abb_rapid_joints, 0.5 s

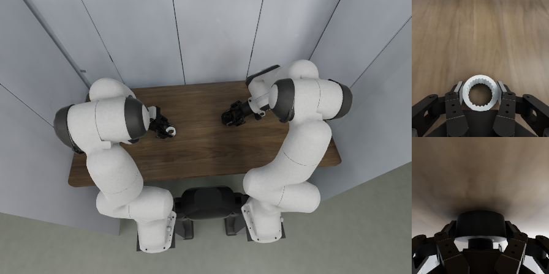R joints -22 21 16 -134 60 127 -10, 473 -149 19, -1 76 -65, -100 0 1, 67. L joints -9 10 13 -145 -62 130 102, 420 170 21, 0 -65 -76, -100 0 0, 47. Camera -174 10 1039, 47 -2 -88, -8 -100 -2
T_ROB_R: MoveAbsJ [-21.8,20.6,16.2,-134.1,59.9,126.9,-10.4], vmax, fine, tool0;
T_ROB_R: g_MoveTo 66.9;
T_ROB_L: MoveAbsJ [-8.8,10.0,13.3,-145.0,-62.0,130.2,101.5], vmax, fine, tool0;
T_ROB_L: g_MoveTo 46.9;

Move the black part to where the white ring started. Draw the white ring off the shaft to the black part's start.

T_ROB_R: MoveAbsJ [-21.9,20.0,16.3,-134.7,60.8,127.2,-11.0], vmax, fine, tool0;
T_ROB_R: g_MoveTo 84.7;
T_ROB_L: MoveAbsJ [-8.9,9.4,13.3,-145.5,-61.8,130.8,101.4], vmax, fine, tool0;
T_ROB_L: g_MoveTo 84.8;
